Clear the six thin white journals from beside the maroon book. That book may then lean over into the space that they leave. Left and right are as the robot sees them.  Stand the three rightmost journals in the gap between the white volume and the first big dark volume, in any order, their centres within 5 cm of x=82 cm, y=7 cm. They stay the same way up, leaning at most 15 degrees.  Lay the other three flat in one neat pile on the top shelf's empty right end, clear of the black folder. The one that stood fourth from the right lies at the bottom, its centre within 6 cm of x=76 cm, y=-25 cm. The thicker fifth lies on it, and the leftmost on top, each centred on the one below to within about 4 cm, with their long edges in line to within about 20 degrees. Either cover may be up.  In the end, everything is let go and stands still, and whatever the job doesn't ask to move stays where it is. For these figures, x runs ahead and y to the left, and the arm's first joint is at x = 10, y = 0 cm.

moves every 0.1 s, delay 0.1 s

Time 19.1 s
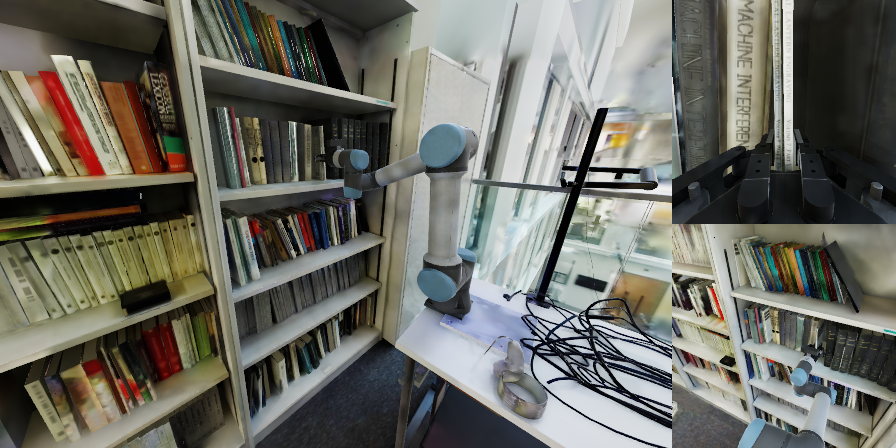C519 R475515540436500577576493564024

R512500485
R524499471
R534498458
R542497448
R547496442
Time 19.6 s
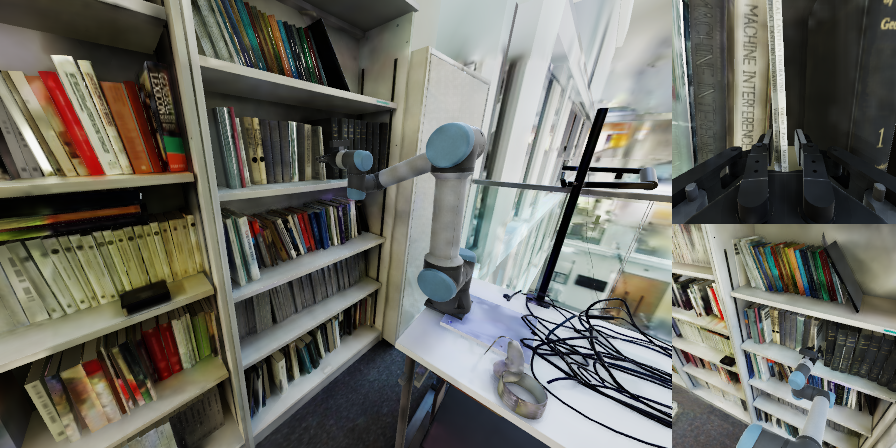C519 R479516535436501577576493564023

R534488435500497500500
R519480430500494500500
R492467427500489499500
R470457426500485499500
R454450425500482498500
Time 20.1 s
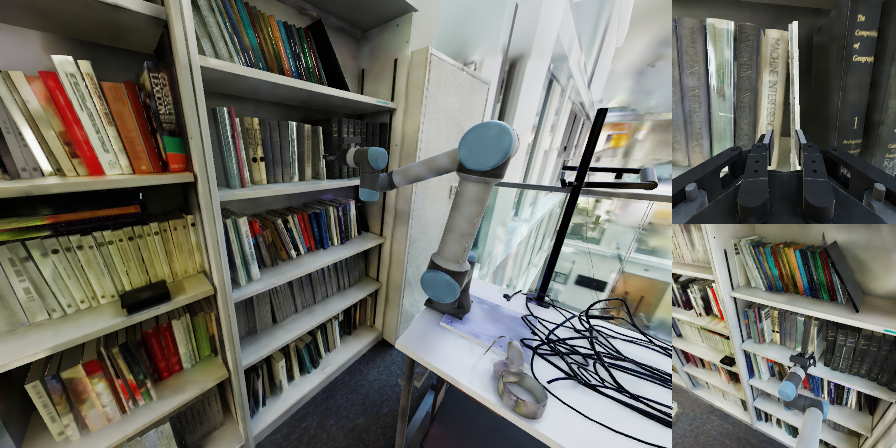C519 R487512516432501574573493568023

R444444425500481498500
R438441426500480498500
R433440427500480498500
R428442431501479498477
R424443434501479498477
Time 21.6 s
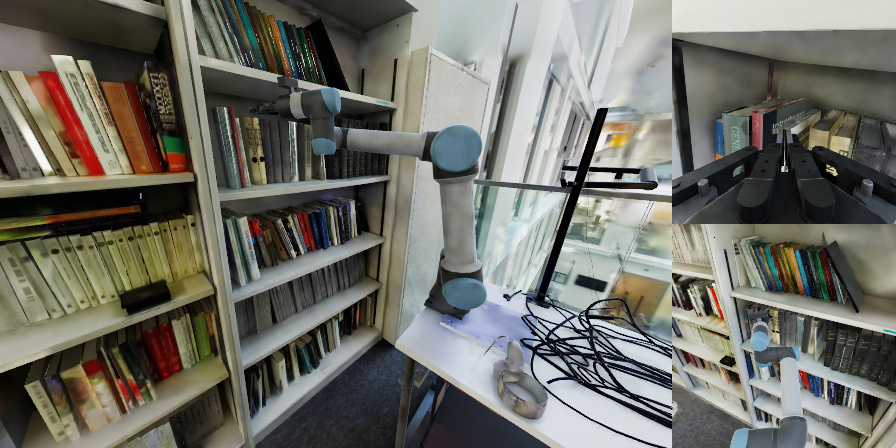C519 R423475469404507528528490596001

R459500509
R467501508
R474501507
R479501506
R486500504
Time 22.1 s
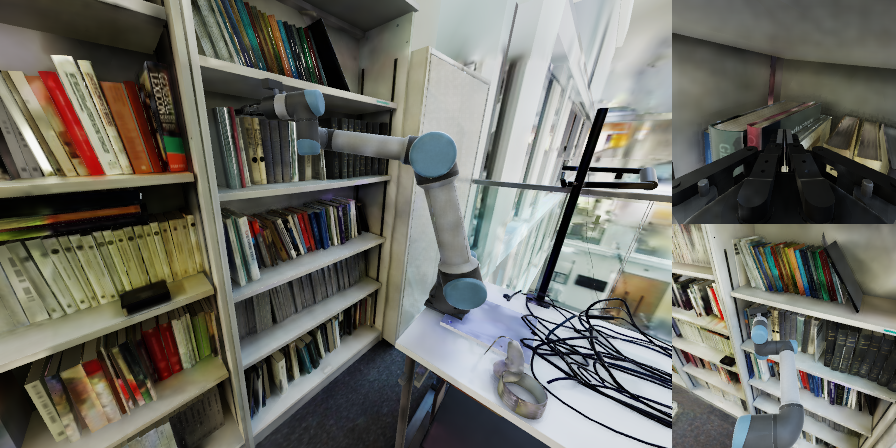C519 R411476471404507528527490596001

R491499503
R496498501
R498497500
R500497500
R500496500
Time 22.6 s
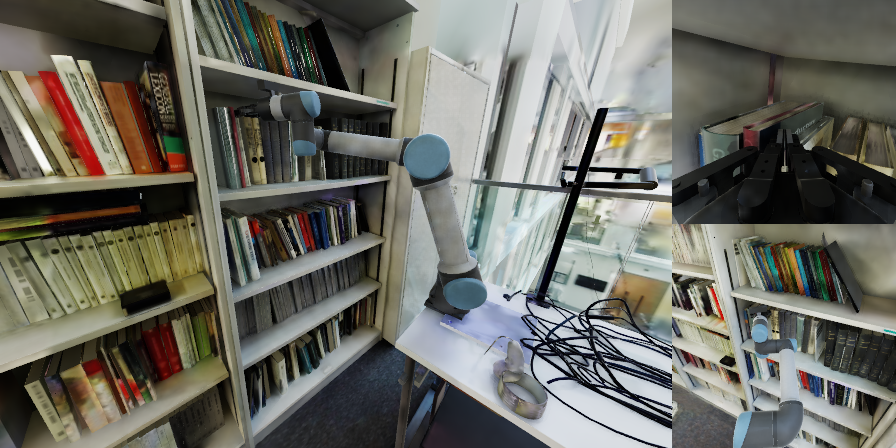C519 R408476472404507528527490596001

R500497500
R500497500
hold
hold
hold
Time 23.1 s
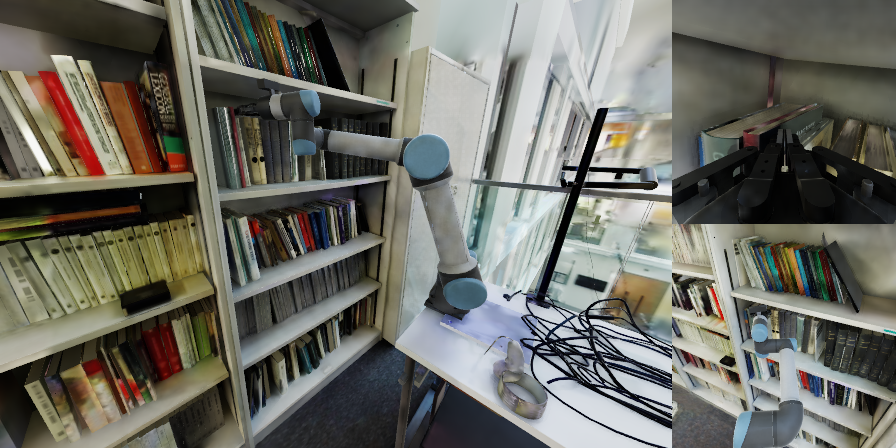C519 R408475472404506528527490596001

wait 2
R500503500
R500505500
R500507500
R500508500
R501507500
R501505500
R501503500
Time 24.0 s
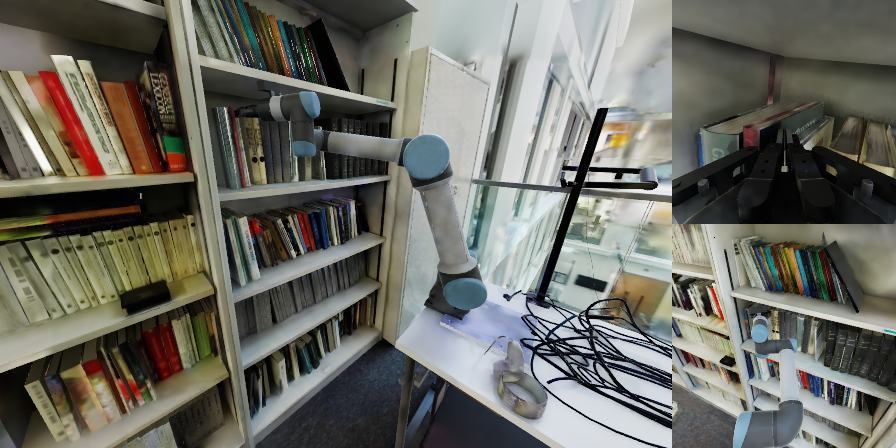C519 R408477472404506528527490596001

R501503500
R504503503
R507503506
R510503509
R513503511
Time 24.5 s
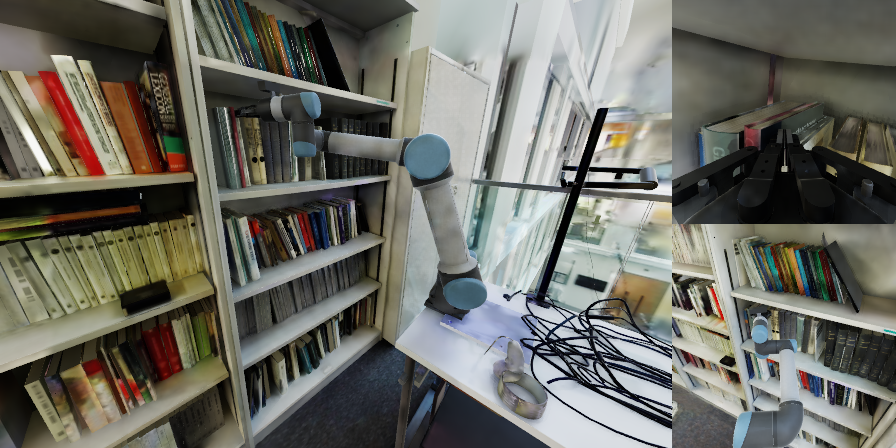C519 R409477472404506528527490596001

R514503513
R515503514
R515503514
R514503514
R511503511
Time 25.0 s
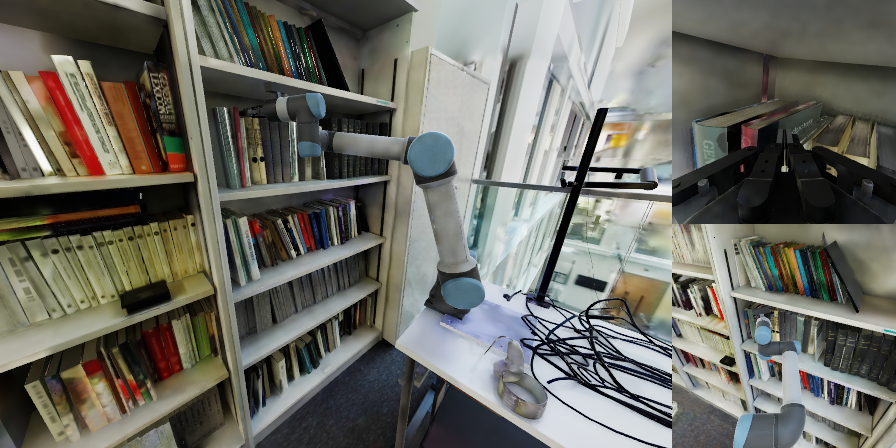C519 R413476475404506527527490596001

R507503508
R505499506
R503495504
R501494504499504501499
R500494503498508502499
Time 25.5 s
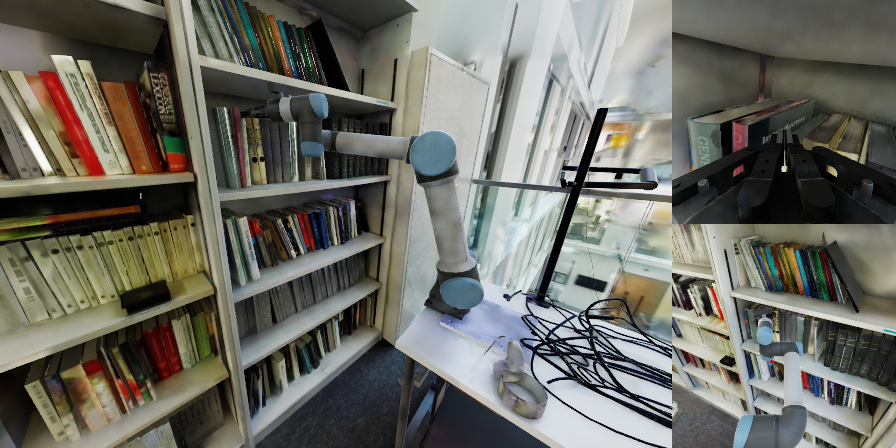C519 R414476477404506527527490596001

R499495503497512504533
R497497501497516505533
R496498500496518506533
R496499500496520507533
R496499499496519507519
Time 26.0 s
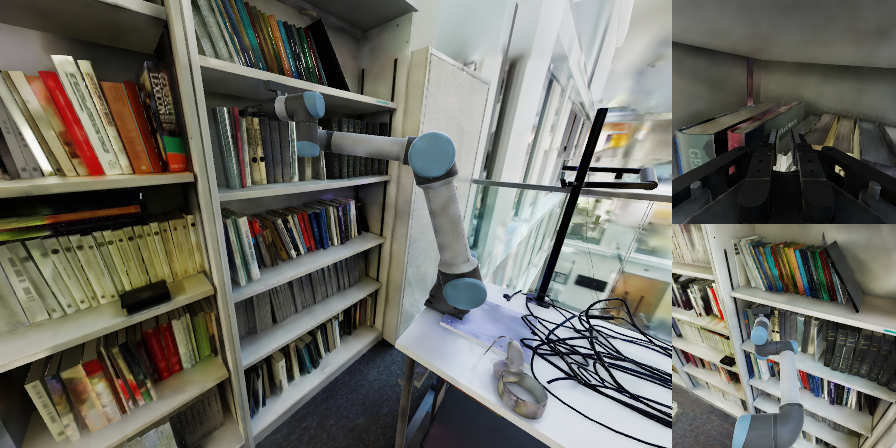C519 R413475477409503541541494591029

R497500499496517507506
R498500499497513505500
R499500499498508503500
R500499499499505502500
hold
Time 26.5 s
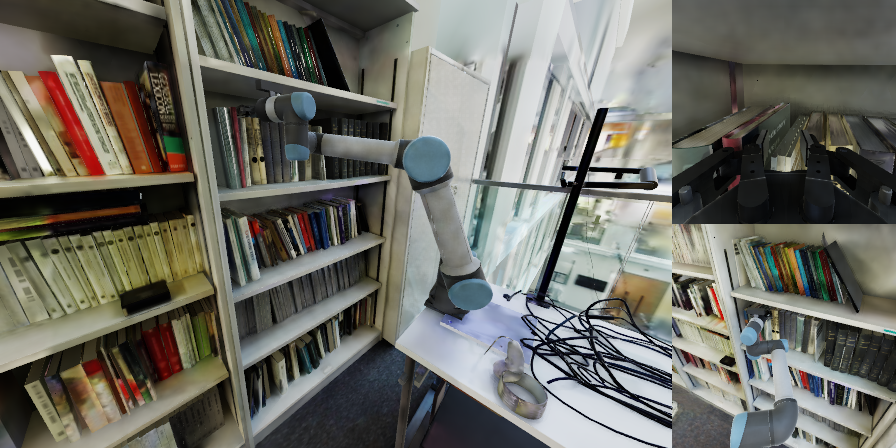C519 R412475477416501554554499584034

hold
hold
hold
hold
hold
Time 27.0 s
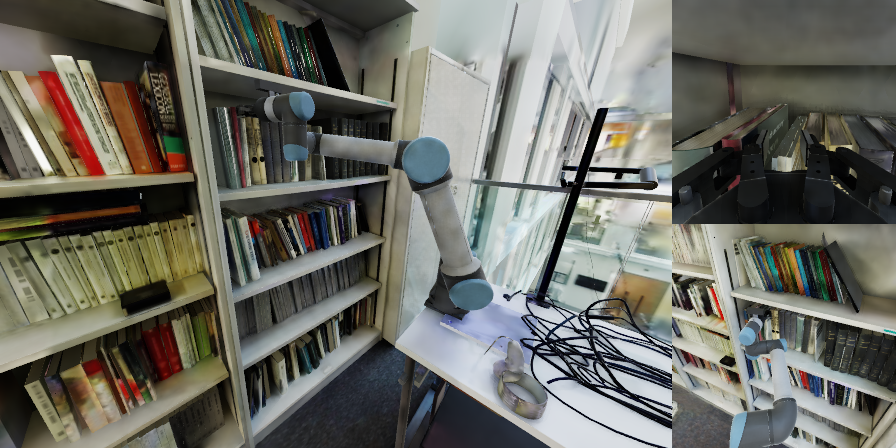C519 R413475477416500555555500584034

hold
R500505500
R500511500
R500517501
R500521501
R500522501
R501521500
R501516500
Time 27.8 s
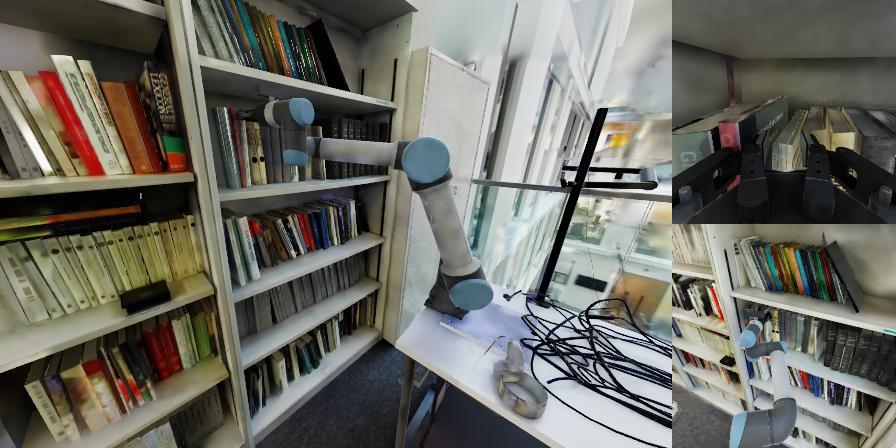C519 R412480477416500555555500584034

R502510500
R502505500500502500466
R503502499500505500466
R503501498500508500466
R503501498500511500490
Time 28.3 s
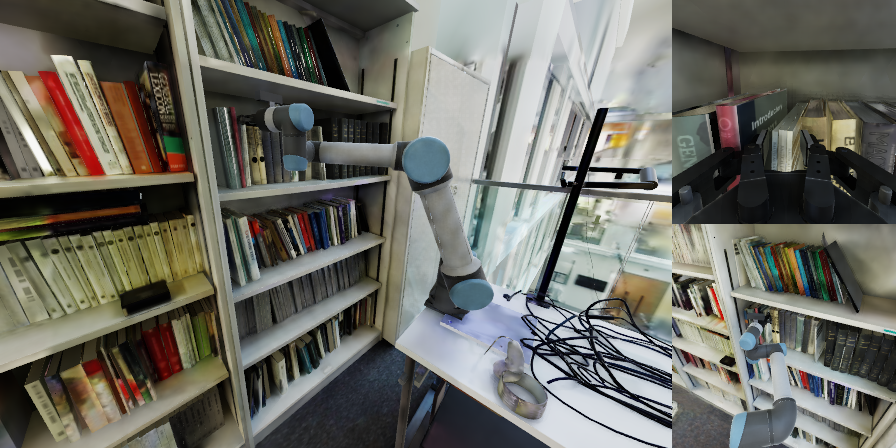C519 R412483477418500557557500582021

R502501498500512500479
R502501498500513500482
R502501497500513499483
R501501497500512499483
R501501497500509499490
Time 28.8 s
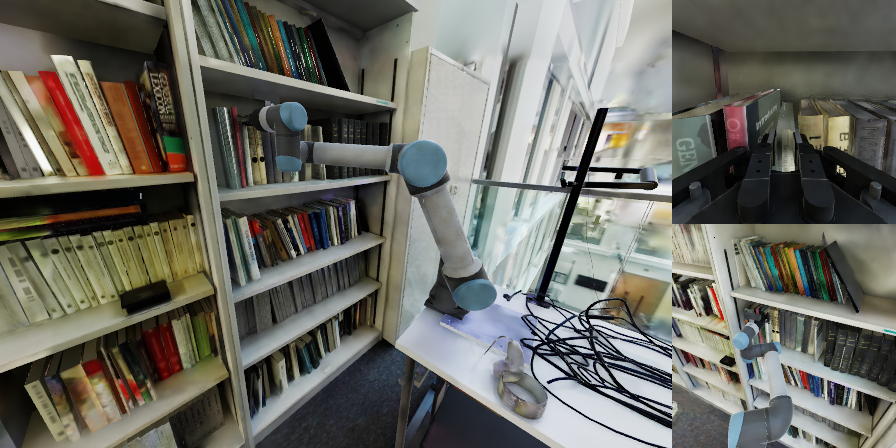C519 R413483476426500567567500574016

R500501498500506499490
R500501499500503500490
hold
hold
hold
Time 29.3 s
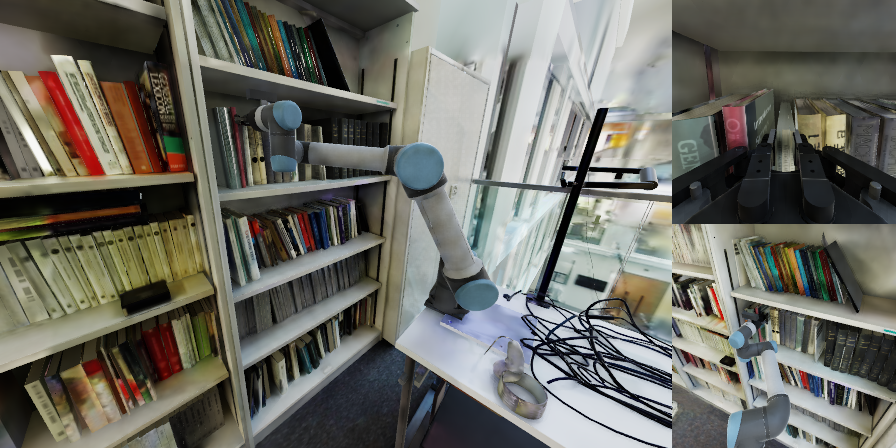C519 R413483476429500570570500571016

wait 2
R500497499
R501493498
R506492493
R511491487500501500490
R519492480
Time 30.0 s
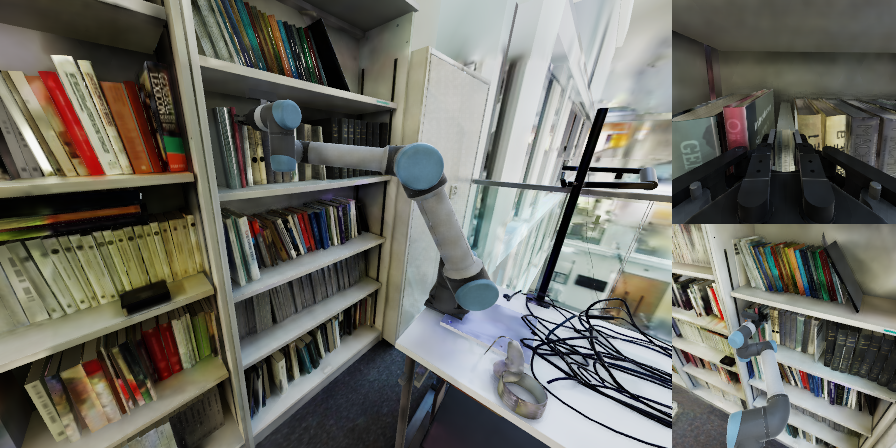C519 R413482475429500571571500571016

R526492474
R531493470500502500490
R533494468
R535494467
R535494466500502501490
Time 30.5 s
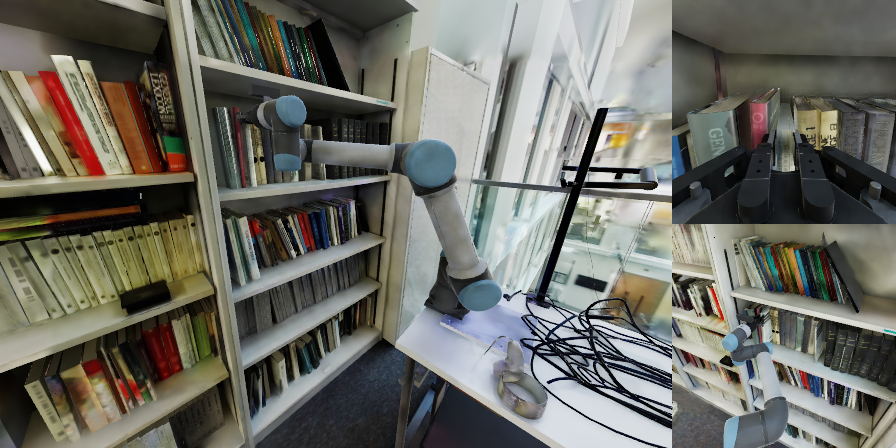C519 R420482468430501572572499570016

R533494469
R530494472
R523494480
R517495487
R511497493
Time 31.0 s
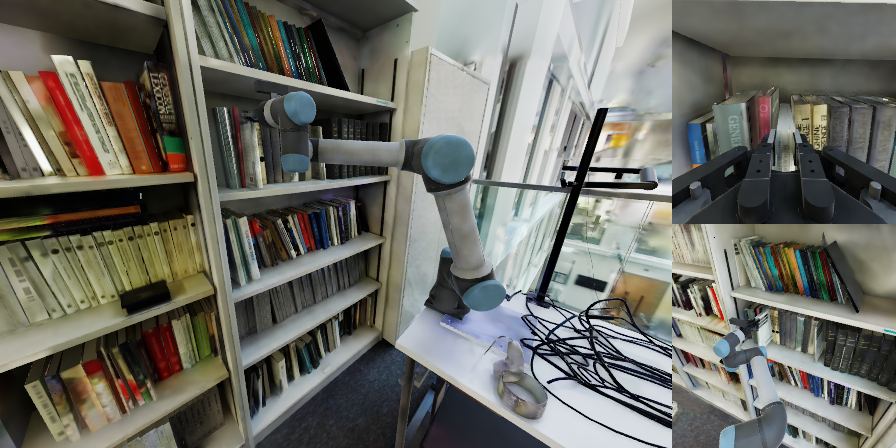C519 R428482459432501573573499568016

R508500497
R506500499500500501514
R505499500500500501514
R504499500500500501514
R504498501500500501514
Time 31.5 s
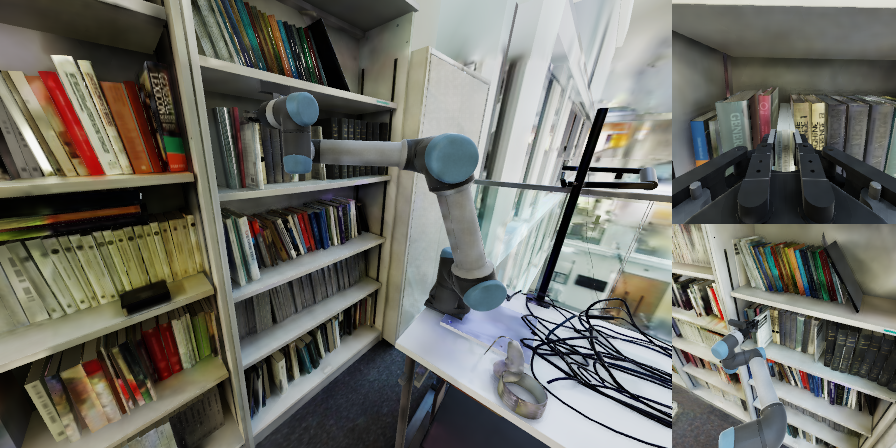C519 R429482458432500573573499568022

R501506504500500501508
R498514506
R493528511
R488540516
R484550520
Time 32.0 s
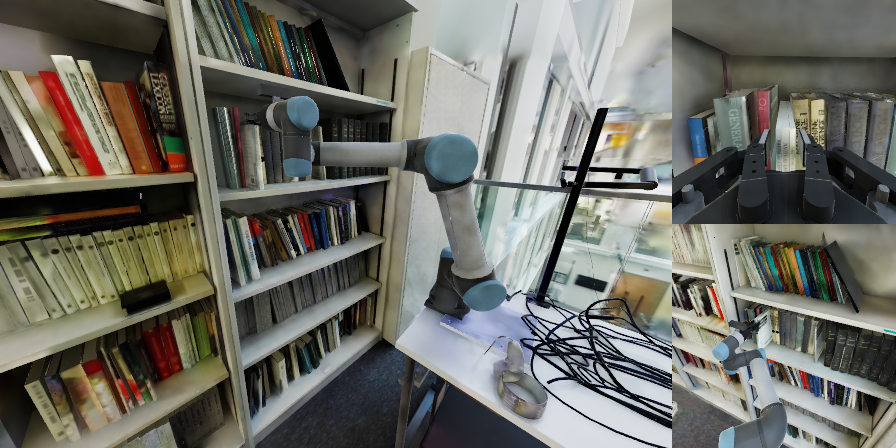C519 R429485459432500573573500568030

R482556522
R481559524
R480560524
R482554522
R485548519
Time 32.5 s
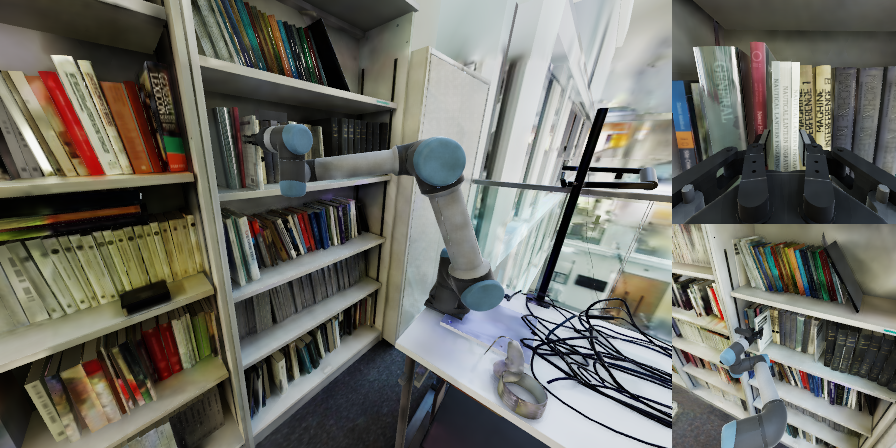C519 R423502465432499573573500568030

R489534514
R493523510
R496514507
R498509505
R498506504500500499470
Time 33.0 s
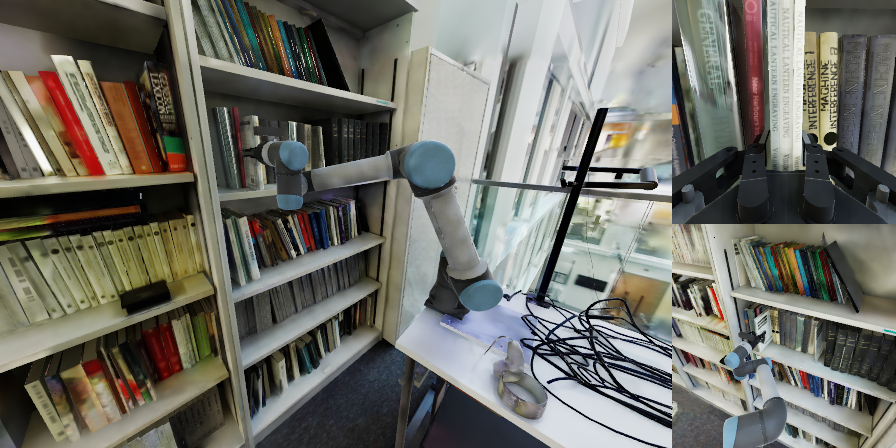C519 R421509467432499573573500568030

R499505503500500499470
R499504503500500499470
R499503502
R500501502500500499483
R500501501500500499483
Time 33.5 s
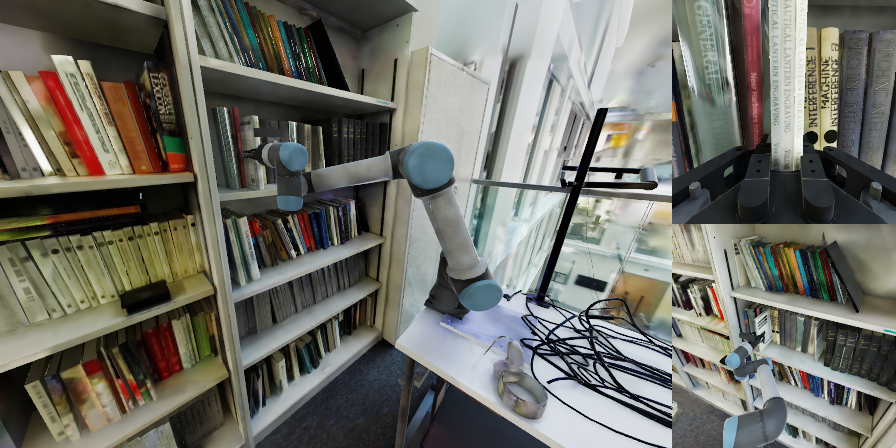C519 R421510468432500573573500568017

R500498501500500499483
R500494501
R500491501
R500488501
R500488501
R501488501
R502489500
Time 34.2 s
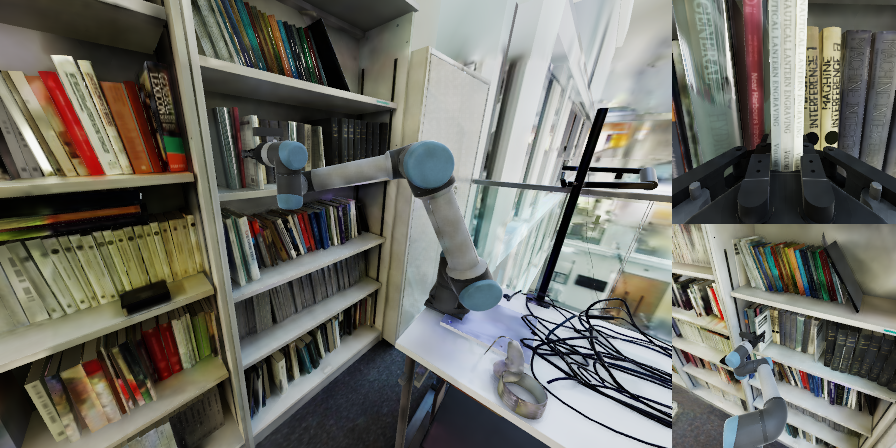C519 R420510468432501573573499568017

R502489500
R503489499
R503490499
R503491499
R502493499
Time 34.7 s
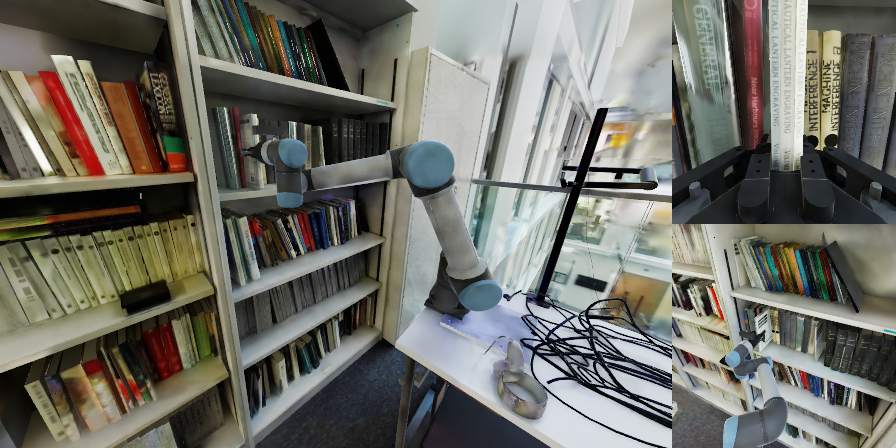C519 R420508468432501573573499568017

R502496499
R501498499
hold
hold
hold
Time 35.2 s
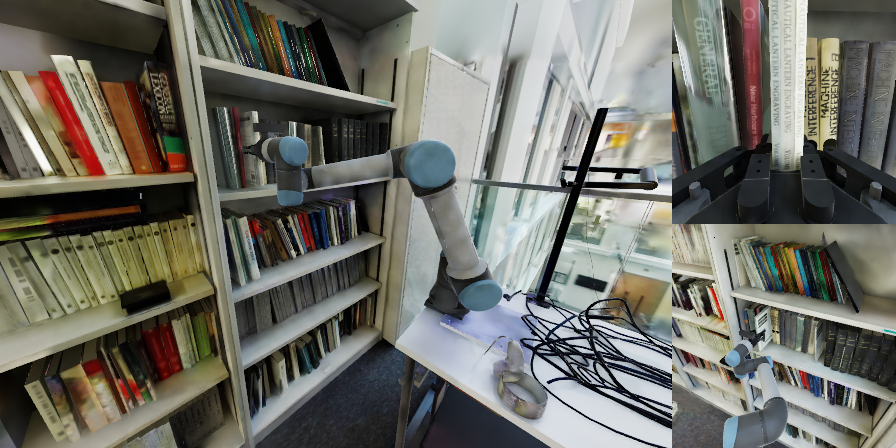C519 R421507468432500573573499568017

hold
R506502492
R513502485
R527502470
R539502456
R550502444
R558502436
R562503432
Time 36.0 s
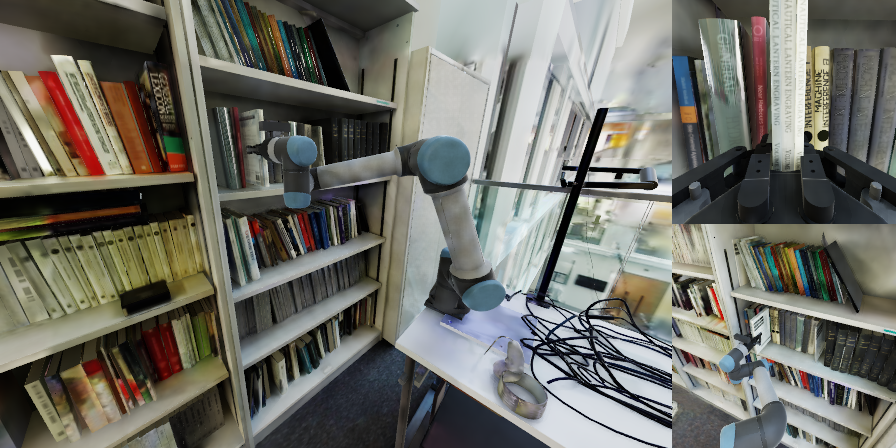C519 R431506457432500573573500568017

R565503429
R568498433498500503490
R571493436496499506490
R573476457489496517490
R575460476484494526490
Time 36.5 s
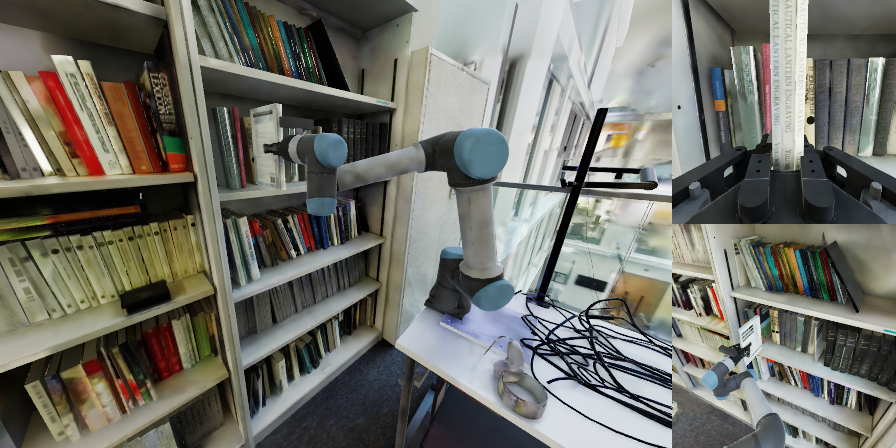C519 R452504437432499573573504568017

R572445499478492535490
R569435516475491541490
R565428528472490544490
R563425536471489546490
R562423542471489545490
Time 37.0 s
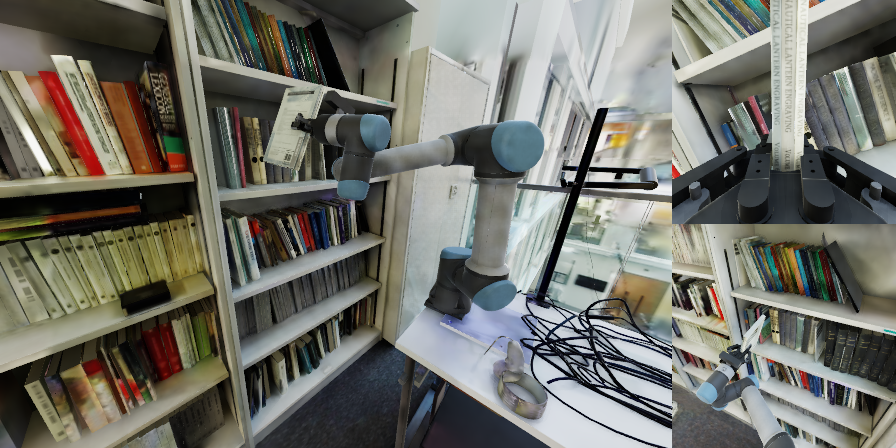C519 R471487438428490569559543568017

R561422546472489544490
R559422549473490542490
R557422552474490539490
R554422556475491536490
R552423558475491533490
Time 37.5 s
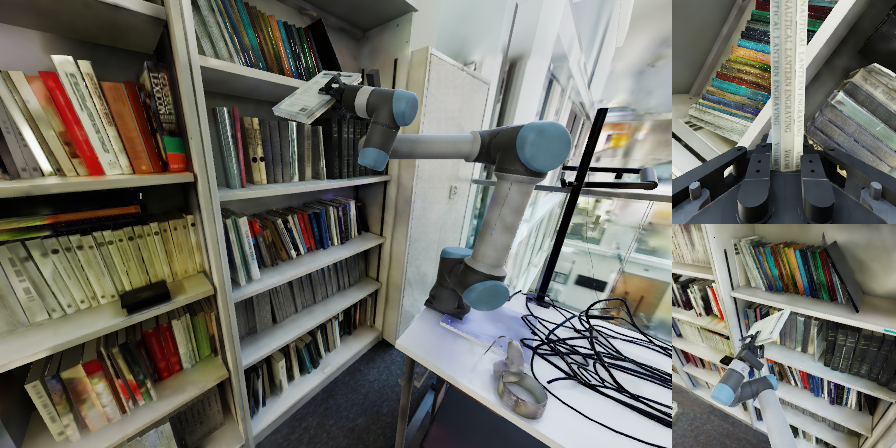C519 R491460454429476566520583552017

R552425562477492530490
R553427566478492527490
R556435571480494523490
R559443574481495519490
R562455578484496514490
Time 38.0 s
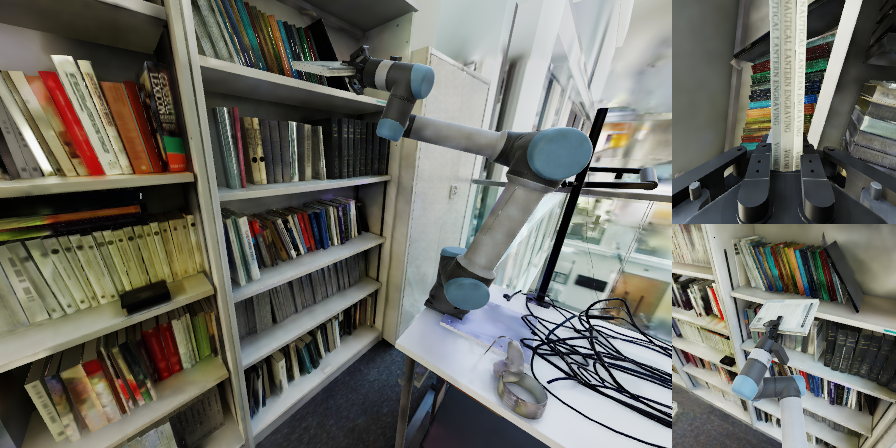C519 R507438475432471567490595531017

R565466581486497509490
R568478584488499504490
R569488585490500500490
R570495586491501497490
R572500588492501496490
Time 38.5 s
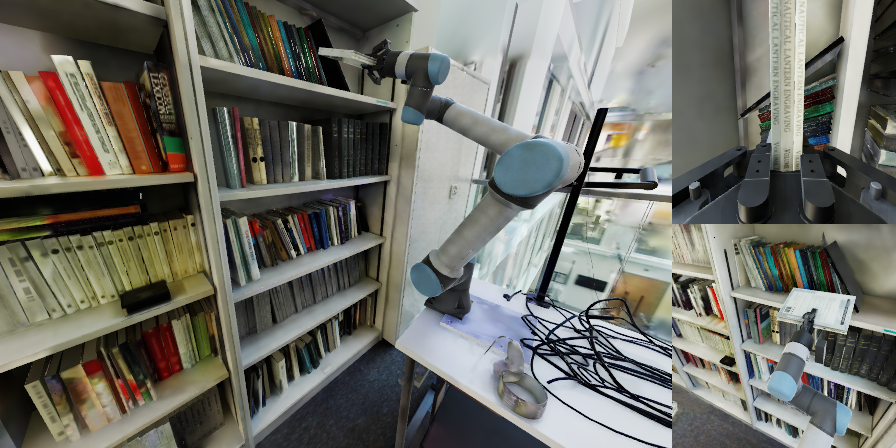C519 R527428499433474569483597520017

R575502592492501495490
R578504595492502494490
R581505598491502493490
R583505598491502493490
R581505594491502494490
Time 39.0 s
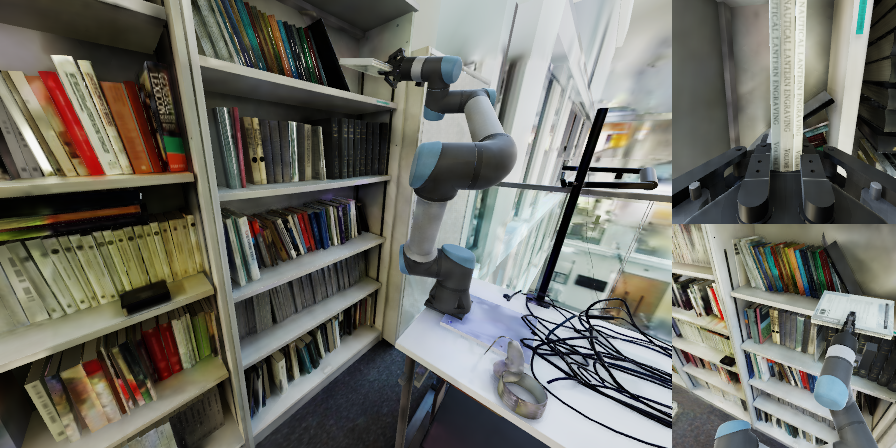C519 R547428525432482571488598514017

R578504591492502495490
R561508581493502495490
R545512572493501496490
R522518561493501496490
R504522551493500496490
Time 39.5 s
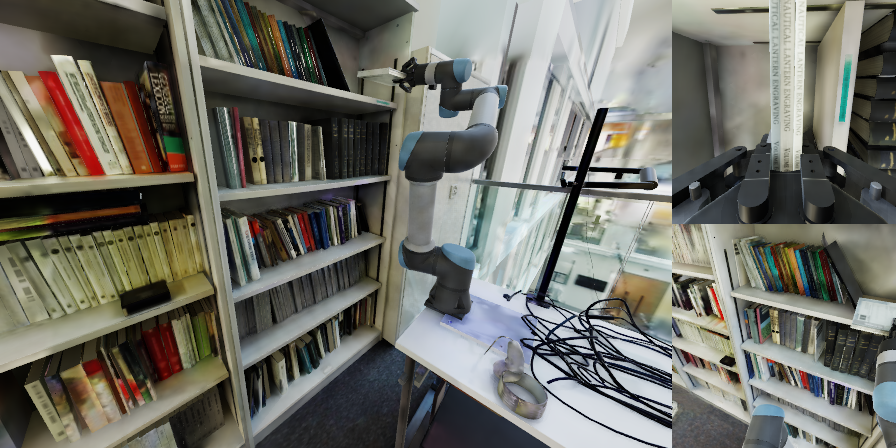C519 R563429547433490573494600508017

R490526545493500497490
R481528540494500497490
R479528536494500497490
R479528533494500497490
R485522525495500498490
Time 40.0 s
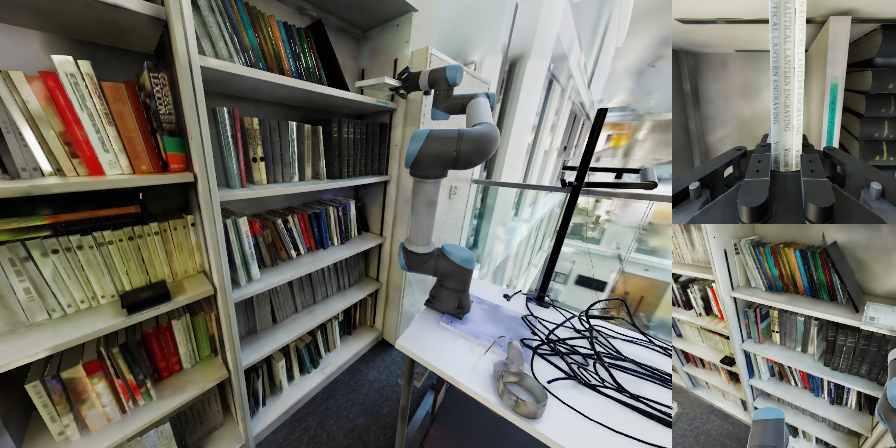C519 R560435560433497574498600503017

R490517519496500499490
R495512513497500500490
R498509510
R500508508
R501507507
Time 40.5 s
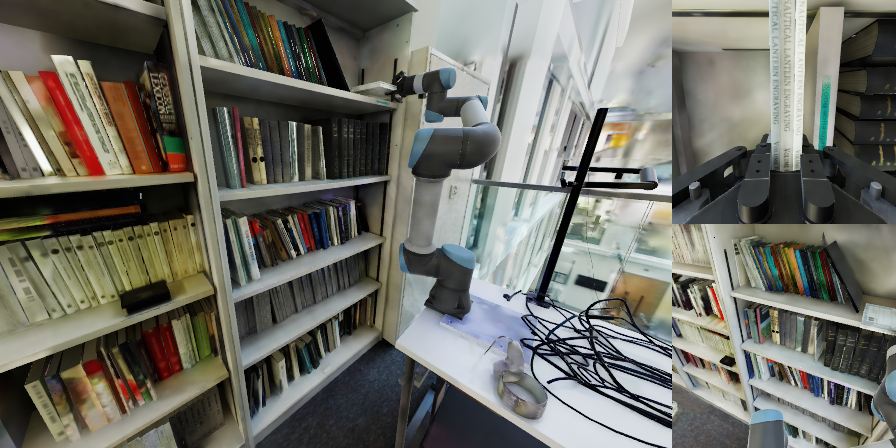C519 R557438563433499574499600501017

R501506506
R501505504
R501503502
hold
hold
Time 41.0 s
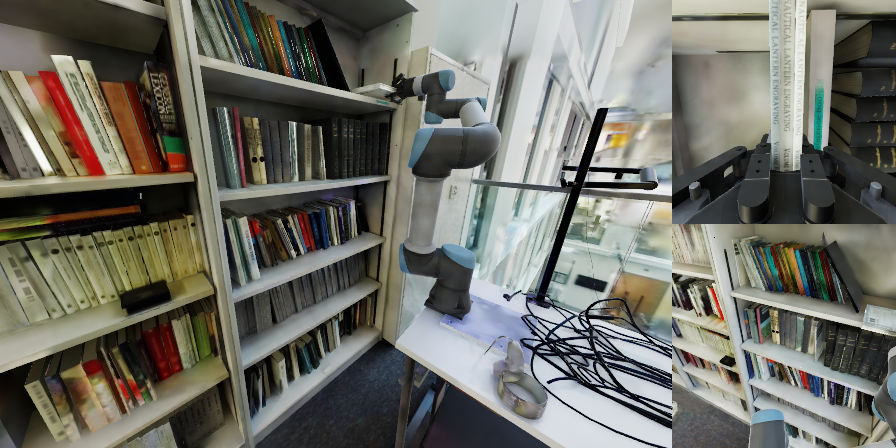C519 R557440565433500574499600499017

hold
R500498499
R500498499
R498502501
R496505504
R495508506
R493512507
R495512506
R496512505
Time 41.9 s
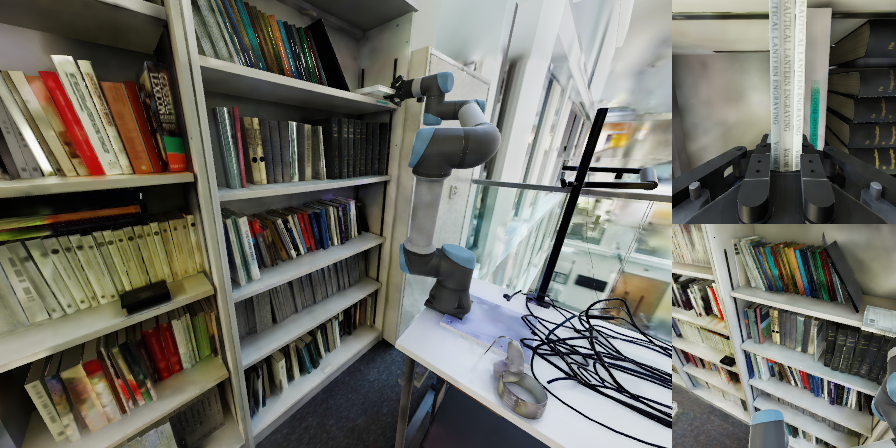C519 R556442566433500574499600499017

R497509503
R498506502
R499503501500500500528
R499502500500500500528
R499501500500500500528
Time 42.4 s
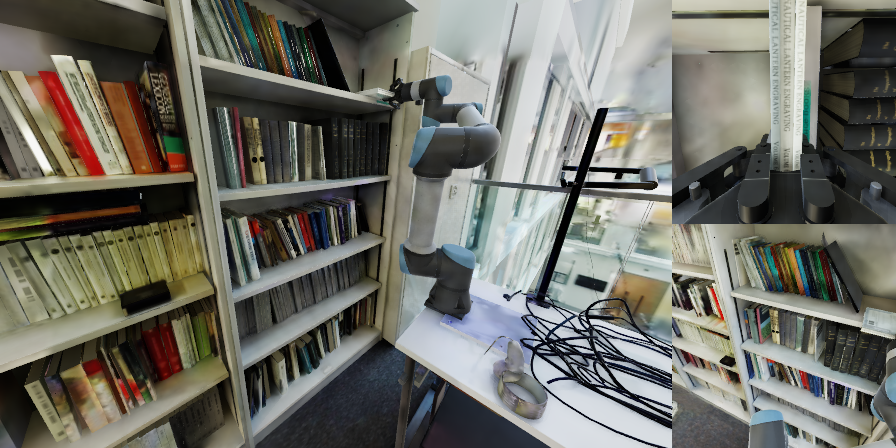C519 R556444567433500574499600499017

R499500500500500500528
R500500500500500500520
R500500500500500500506
hold
hold
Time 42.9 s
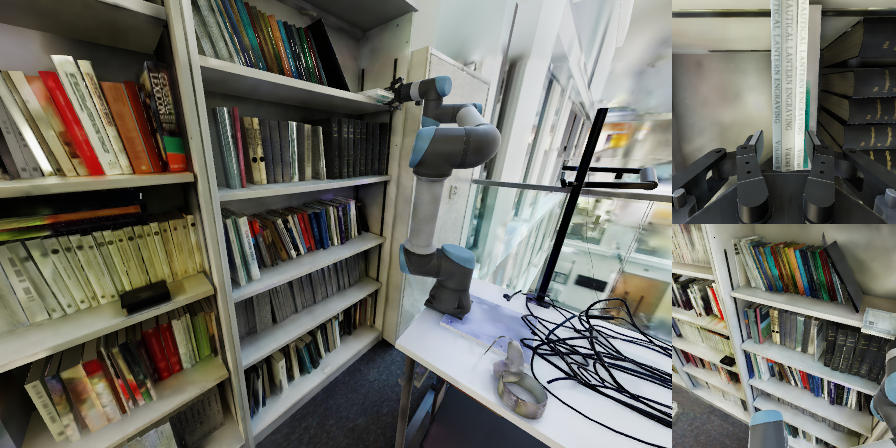C519 R555444567433500574499600499045

hold
R506500493
R512500487
R523500475
R532500465
R539500457
R543500452
R536511459
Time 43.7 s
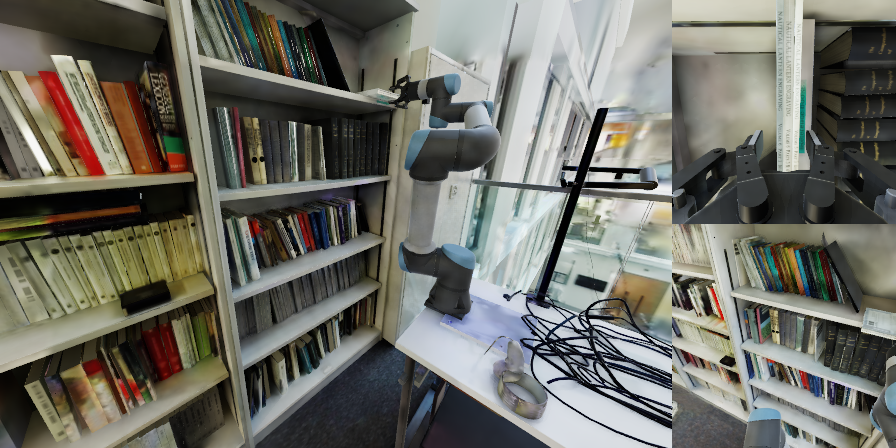C519 R564444557433500574499600499045

R528522467
R519529478
R512533486
R507525492
R504517496
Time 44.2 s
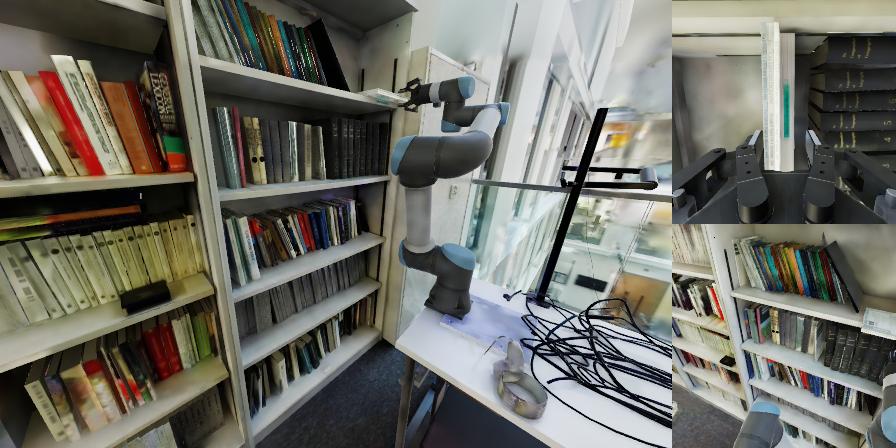C519 R571450549433500574499600499045

R499510502
R494504508
R490501513
R486500517
R483499521
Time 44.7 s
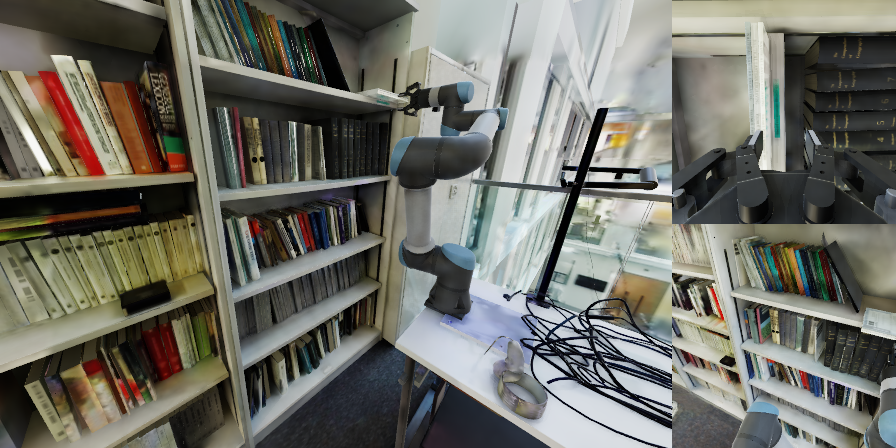C519 R570453550433500574499600499045

R480498523
R477498526
R475498529
R475498528
R476498527
